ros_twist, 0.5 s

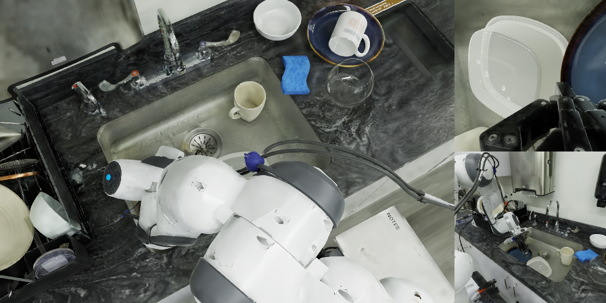R 479 95 -76, -6 -55 -83, 8 83 -56, 0. Camera 154 196 999, 34 -17 -92, -45 -89 0

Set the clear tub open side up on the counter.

twist: {linear: {x: 0.000, y: -0.032, z: -0.013}, angular: {x: -0.04, y: 0.00, z: 0.00}}
gripper: {position: 0.000}
